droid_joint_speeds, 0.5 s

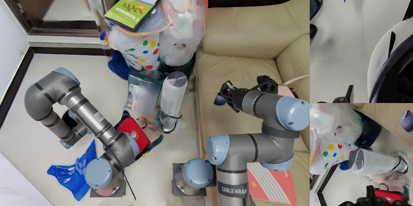R joints -88 -33 -122 -73 101 59, 253 -284 871, 65 21 -73, -56 -52 -65, 0. L joints -42 -155 -121 15 78 231, 465 443 146, 26 -3 -97, 7 100 -1, 49. Camera -139 -8 1492, 49 -2 -87, -1 -100 2

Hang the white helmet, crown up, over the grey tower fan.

[0.00, 0.00, 0.00, 0.00, 0.00, 0.00, 1.00, 0.00, -0.03, 0.02, 0.01, 0.00, 0.00, 0.43]
